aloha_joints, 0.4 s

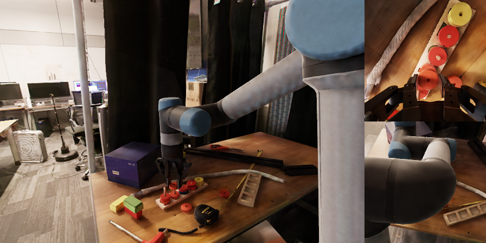R joints -181 -82 112 -120 -90 60, 500 126 69, 0 0 -100, -87 -49 0, 33. Camera -8 447 444, 79 -57 -24, -59 -81 -3
[-3.159, -1.426, 1.957, -2.095, -1.568, 1.045, 0.39]

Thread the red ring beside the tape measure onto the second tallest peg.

[-3.156, -1.424, 1.966, -2.109, -1.568, 1.048, 0.00]
